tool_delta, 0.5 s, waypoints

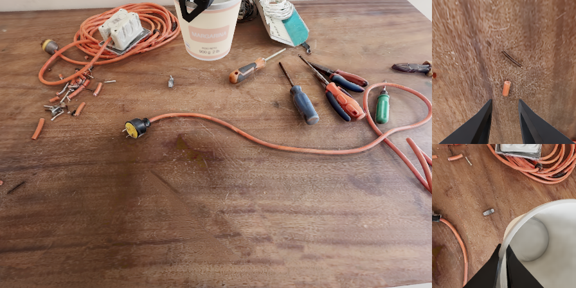R -47 178 365, -36 90 26, 41 -10 91, 5. L -404 307 115, 0 100 1, -7 1 -100, 32. Base. Camera 340, 0 87 50, 100 0 0

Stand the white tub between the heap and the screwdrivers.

R499488556501499500495 L502503500499500501499 B500500500
